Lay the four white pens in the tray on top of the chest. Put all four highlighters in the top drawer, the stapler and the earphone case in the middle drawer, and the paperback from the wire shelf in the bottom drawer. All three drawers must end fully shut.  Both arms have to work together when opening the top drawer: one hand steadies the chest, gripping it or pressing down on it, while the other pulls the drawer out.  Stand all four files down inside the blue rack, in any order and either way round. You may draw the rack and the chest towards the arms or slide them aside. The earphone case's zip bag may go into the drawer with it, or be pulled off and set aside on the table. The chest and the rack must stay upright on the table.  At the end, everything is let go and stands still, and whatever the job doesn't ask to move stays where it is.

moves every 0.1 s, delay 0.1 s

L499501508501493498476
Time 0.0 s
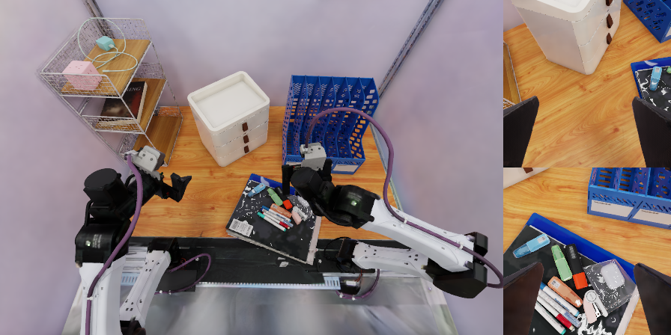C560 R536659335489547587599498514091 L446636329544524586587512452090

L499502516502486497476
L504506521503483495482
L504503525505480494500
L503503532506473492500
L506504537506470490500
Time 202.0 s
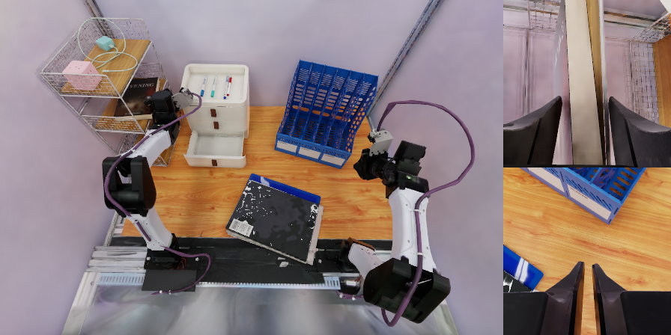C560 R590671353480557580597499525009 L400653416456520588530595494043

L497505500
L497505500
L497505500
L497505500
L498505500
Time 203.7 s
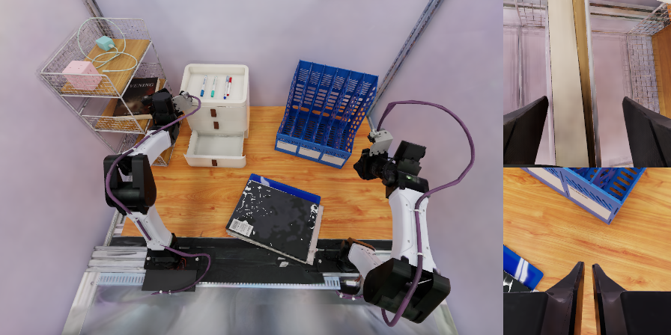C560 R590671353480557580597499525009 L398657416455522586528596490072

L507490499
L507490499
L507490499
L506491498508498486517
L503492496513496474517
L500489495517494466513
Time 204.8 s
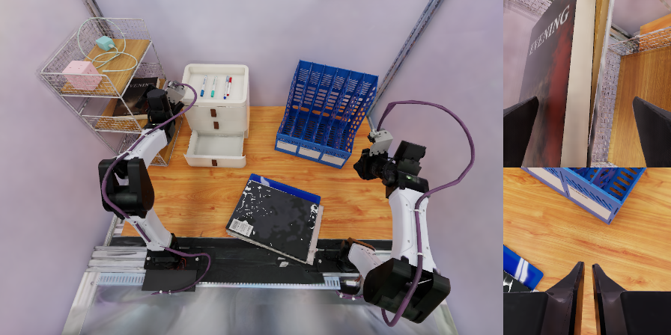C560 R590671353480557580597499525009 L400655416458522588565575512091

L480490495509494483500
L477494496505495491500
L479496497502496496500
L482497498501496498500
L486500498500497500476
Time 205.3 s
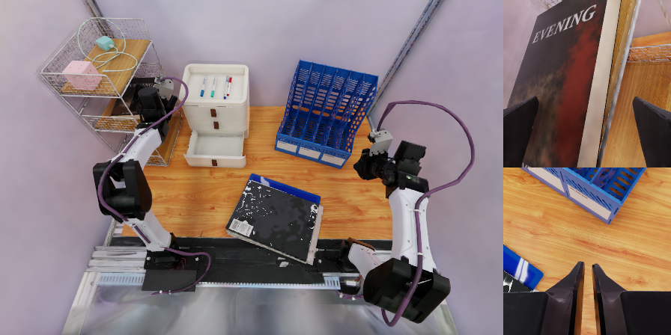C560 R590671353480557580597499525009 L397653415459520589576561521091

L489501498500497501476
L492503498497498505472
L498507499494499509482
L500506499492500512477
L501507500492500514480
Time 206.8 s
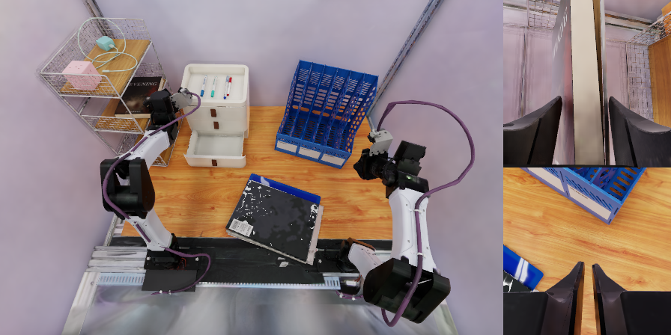C560 R590671353480557580597499525009 L401653415458520589534594494043

L494506500496498507487
L494505500496498507490
L494505500497498506490
L494505500497498504490
L495505500498498502490
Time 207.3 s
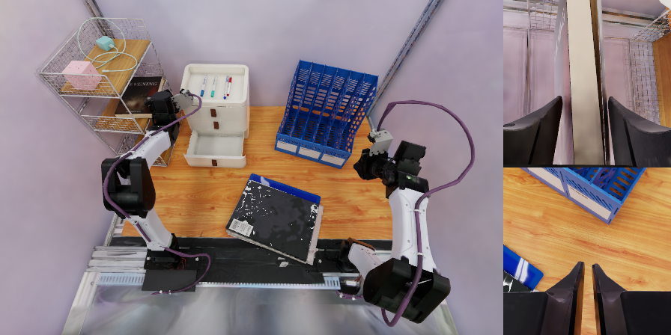C560 R590671353480557580597499525009 L401653415457520588529595493042

L495505500
L496505500
L497505500
L498505500
L498505500
L498505500
L498505500
L498505500
L498504500
L498504500
L498504500
L498505500
L498505500499500499532
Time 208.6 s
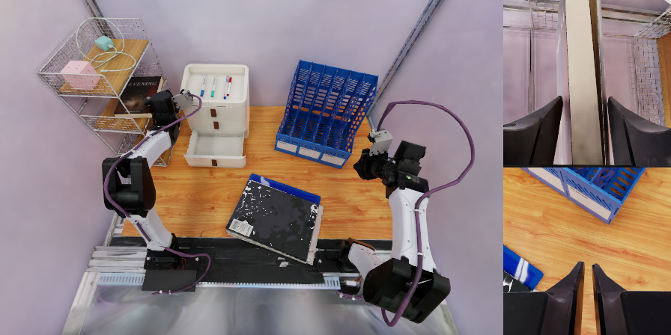C560 R590671353480557580597499525009 L400653415456519588527596493042

L498504500499500499532
L499503500499500499527
L506490500504501498500
L507489500504502499500
L507490500504502499500
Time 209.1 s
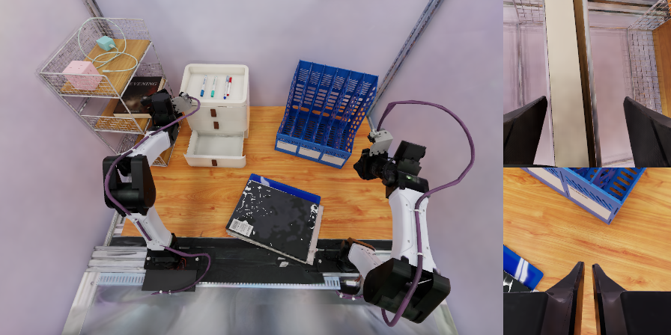C560 R590671353480557580597499525009 L397657415454523586527596489073

L507489500504501499500
L517489490504501498500
L526489481504500498500
L533487471505499495484
L540486467507499493483
L536485469516495480487
L530489470522491469500
L523487472528488460500
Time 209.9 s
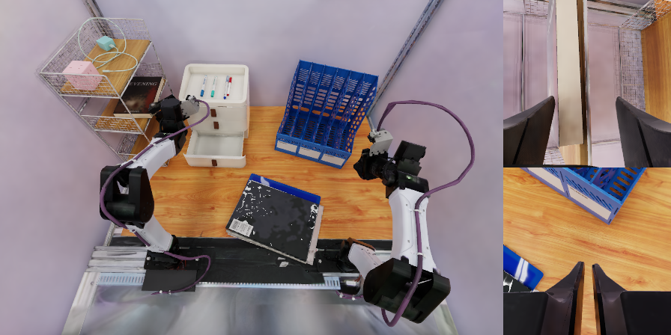C560 R590671353480557580597499525009 L408654406454521586535593496058

L519486470531486457500
L519483469532486456500
L518476469535485455500
L518472471537485455500
L517473472537485455500
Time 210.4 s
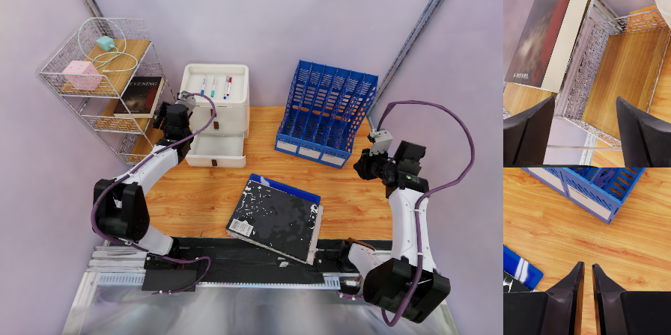C560 R590671353480557580597499525009 L416653394448518583574558534058

L514473479538485455500
L512473485539486455500
L507472494543486457500
L505471500547487460500
L501475507550486464500
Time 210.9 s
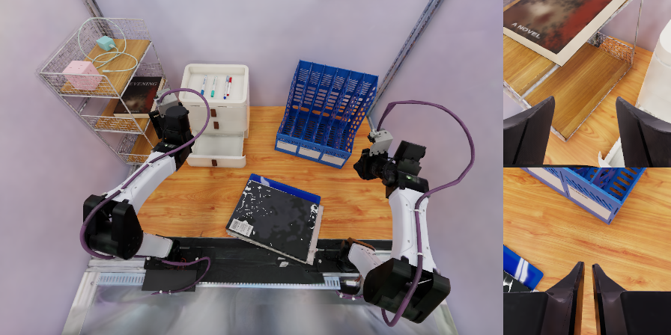C560 R590671353480557580597499525009 L419648389439512579579499561058

L498475513553485465500
L495480520553485467500
L492487525551485467500
L489492526549485468500
L487492526549484468500
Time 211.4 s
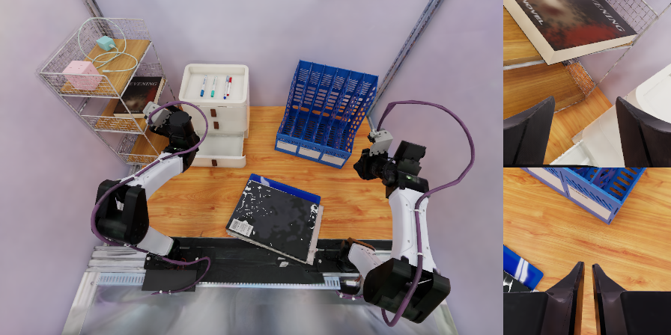C560 R590671353480557580597499525009 L418649395428499569559448561058

L485490527549483469500
L485486529550483469500
L486486528549483470500
L486489526546483471500
L488487524541485476500
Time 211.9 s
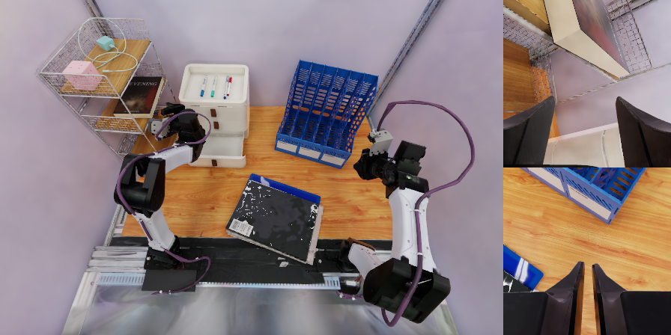C560 R590671353480557580597499525009 L413654406414497551524409535058

L490487522534488480500
L493489514523492487500
L495492507513495493500
L497494502506497497500
L499494503503499499500
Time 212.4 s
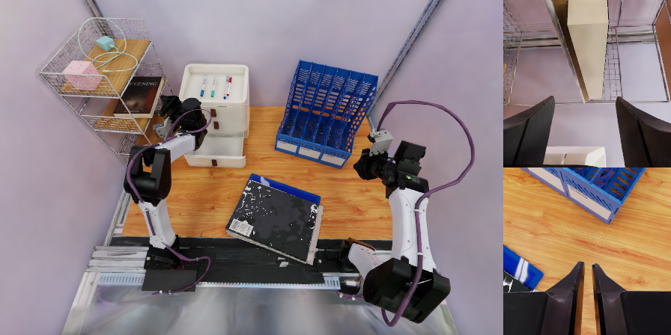C560 R590671353480557580597499525009 L410652412408500539502400505058

L500494504
L500493504
L500494503
L500496502
L500498501
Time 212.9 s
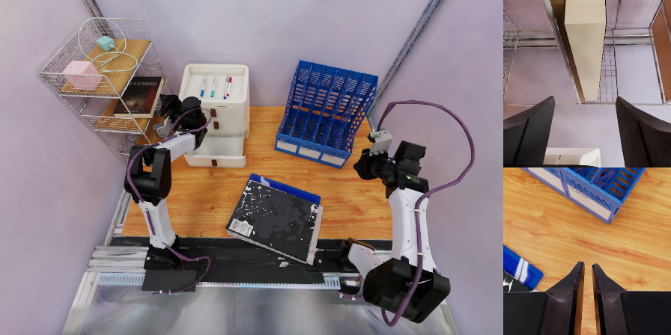C560 R590671353480557580597499525009 L410651412408500538501400502058

hold
hold
hold
hold
hold
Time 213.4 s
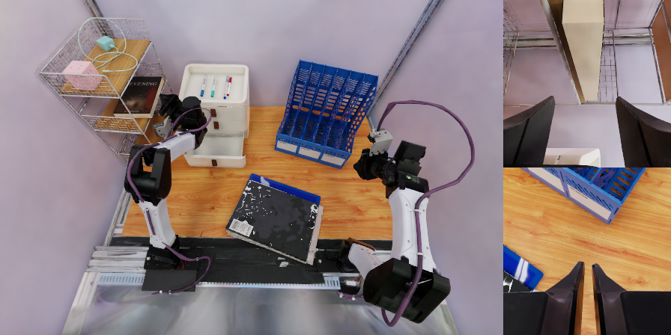C560 R590671353480557580597499525009 L410651412408500538502400503058

L497498489501499500483
L495496477502498499483
L492496465501497499488
L490493456501496500500
L488486461504497499500
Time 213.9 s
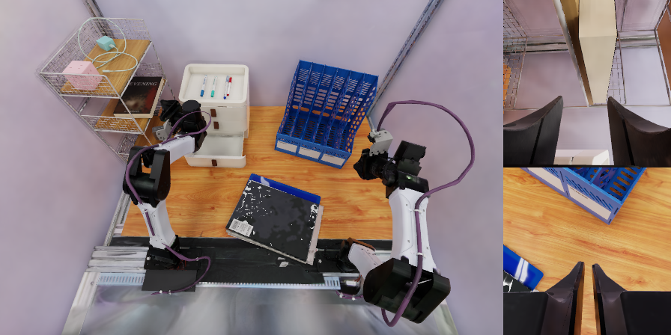C560 R590671353480557580597499525009 L408654407407500537503400507041

L486486469505498499500
L486491481503499499500
L485495487
L487496492
L489497492
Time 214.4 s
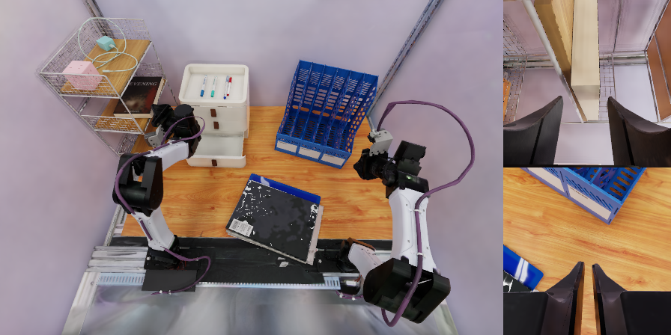C560 R590671353480557580597499525009 L403651401406500533502400505041

L494496493
L498496493
L501495494502502499500
L502495494502502499500
L501495494502502499460
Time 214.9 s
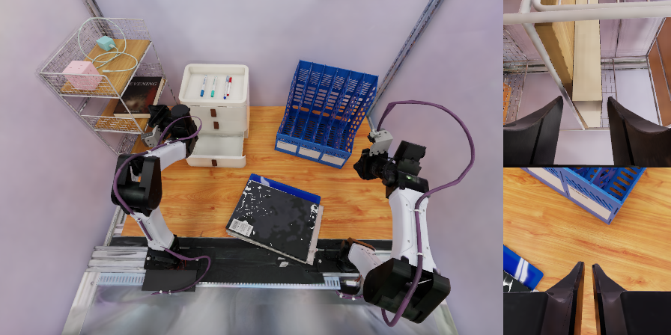C560 R590671353480557580597499525009 L401651400406500533502400505041

L501495494502502499460
L501496494502502500473
L501502496499501500477
L501502498499500500477
L501501499498500501477
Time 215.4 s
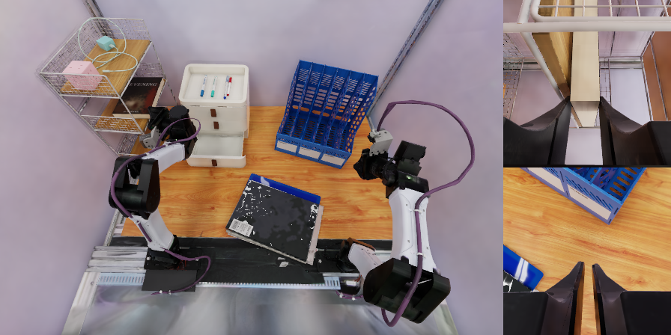C560 R590671353480557580597499525009 L401650399406500534501400502024

L505501494
L509500488499499501490
L512500484
L515500482
L517499482
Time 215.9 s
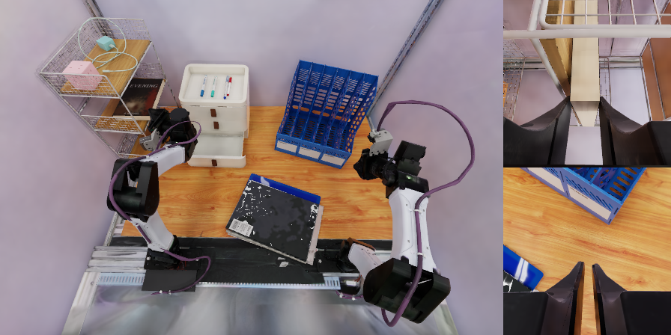C560 R590671353480557580597499525009 L403650396406499535501400502024

L517500483498499500490
L513500488
L508500493
L504501496
L503502498
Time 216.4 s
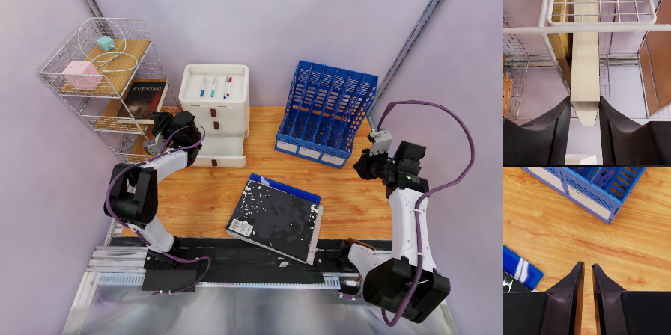C560 R590671353480557580597499525009 L407649392406500535501400503024

L503502498
L503502498
L503501498
L502501499
hold
